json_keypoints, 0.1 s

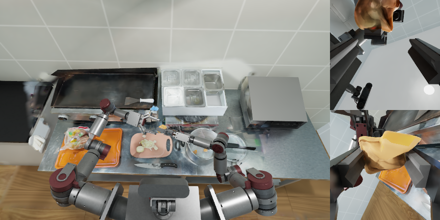R 385 30 440, 42 87 -25, 43 -43 -79, 48. L 376 47 483, -43 -88 18, 80 -27 54, 67. Camera -109 -4 1399, 55 1 -83, 3 -100 1
{"right": {"points": [335.2, -75.2, 470.0, 370.5, 44.3, 466.5, 399.8, 14.9, 413.0]}, "left": {"points": [426.9, 153.2, 461.3, 410.1, 35.1, 506.8, 340.9, 58.9, 460.0]}}

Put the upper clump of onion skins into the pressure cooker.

{"right": {"points": [371.8, -133.5, 400.0, 411.7, -34.6, 343.7, 421.4, -50.0, 328.5]}, "left": {"points": [426.9, 153.2, 461.4, 410.2, 35.1, 507.0, 340.8, 58.9, 459.9]}}
